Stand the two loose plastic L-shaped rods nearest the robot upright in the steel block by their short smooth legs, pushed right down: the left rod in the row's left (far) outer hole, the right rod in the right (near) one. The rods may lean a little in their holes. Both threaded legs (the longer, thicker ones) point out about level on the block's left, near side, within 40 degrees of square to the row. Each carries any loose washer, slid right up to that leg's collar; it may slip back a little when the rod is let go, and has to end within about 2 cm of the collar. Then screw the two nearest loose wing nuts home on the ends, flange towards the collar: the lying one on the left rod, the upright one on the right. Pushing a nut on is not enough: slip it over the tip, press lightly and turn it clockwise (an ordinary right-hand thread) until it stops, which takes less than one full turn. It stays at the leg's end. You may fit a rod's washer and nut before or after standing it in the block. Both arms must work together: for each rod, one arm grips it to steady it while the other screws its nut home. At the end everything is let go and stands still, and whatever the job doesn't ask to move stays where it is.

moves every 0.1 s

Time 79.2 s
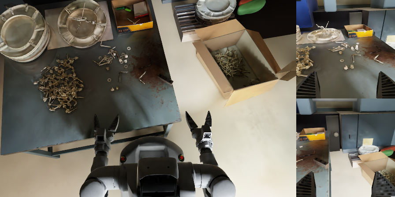C570 R575799338499538592600501501119e559748177 L444800333498539592600503501119e446743173

R497500504499498500460 L501503505500500500460
R494501508498497499460 L501505511499500500460
R488499516496493498460 L503510523498500500460
R484499522495490498460 L504512532498500500460
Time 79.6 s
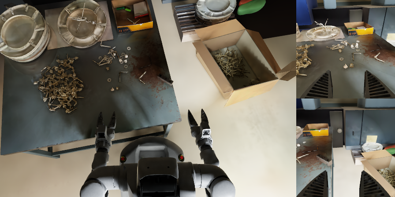C570 R571800341494543590600500507056e562755181 L445804339498542591600503501054e445751177

R486496520497492498465 L503507527500500500460
R486496521497493498489 L503508528500500500483
R483498523495491498500 L503512531499500500500
R481496527495489497500 L504513536498500500500
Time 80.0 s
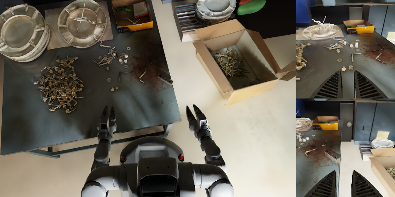C570 R565802348484550585598498519032e571773195 L446809350498544590600502501025e443767188

R488493520498493498500 L502507525
R489493520498493498500 L502506525
R485498521495491498500e529533565 L503511530499500501500
R484496527495490497500 L504514536498500500500
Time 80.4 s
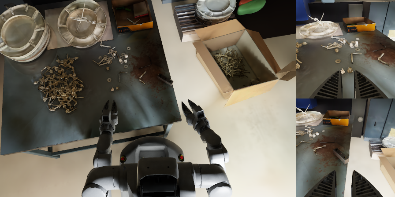C570 R558802355475556579595498531032e581786216 L447813360498546589600502501025e442778200

R494495520498494497500 L502506525
R493496520498494497500 L502507525499499500500
R487500522495492497500 L503512529
R491500527493491495500e581477576 L503514535498500500500
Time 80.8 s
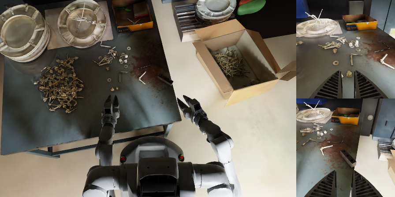C570 R552801360469559575592499540032e592789233 L448817369498547588600502501025e442785212

R497498522495493495500e566475560 L502507524
R497496527494492494500e555473568 L502507524498500500500
R494496531494491494500e542472571 L503513529496500500500
R494493535496491495500 L503515535496499500500
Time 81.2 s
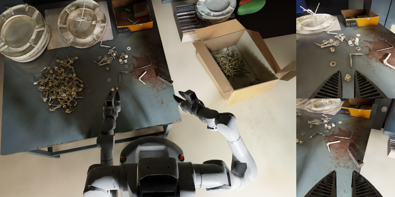C570 R547803367463567564586499551032e611781257 L449823379499551586600501501025e441790225

R497493523498495497500 L502507524
R492493519497495497500e515477539 L502508523497500500500
R483498518494493496500e513470550 L503515528494500500500
R486491529495494495500 L504516535494500500500
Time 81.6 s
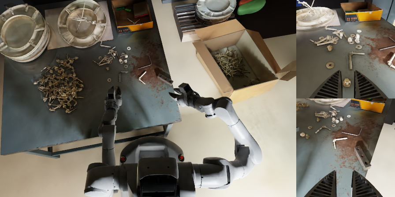C570 R539805373459575552579501561032e616771277 L450829391498557582600501501025e442793241

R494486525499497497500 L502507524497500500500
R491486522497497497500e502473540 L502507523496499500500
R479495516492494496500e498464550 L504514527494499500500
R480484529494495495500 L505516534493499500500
